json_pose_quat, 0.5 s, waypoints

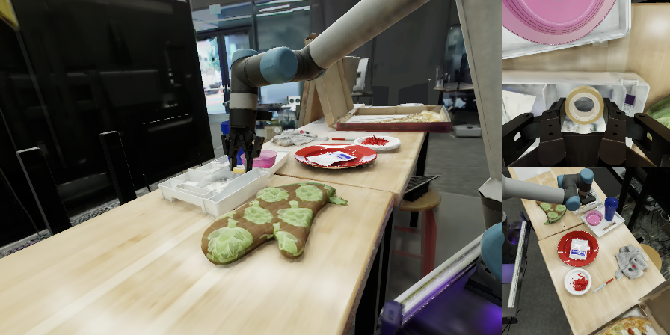R 535 274 58, -10 23 -97, -92 -39 0, 43. Camera -61 573 280, 83 -46 -33, -52 -85 -10
{"arm": {"position": [0.535, 0.274, 0.058], "rotation": [0.070, -0.825, 0.550, 0.107], "gripper": 0.043}}

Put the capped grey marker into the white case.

{"arm": {"rotation": [0.070, -0.826, 0.550, 0.107], "gripper": 0.058}}
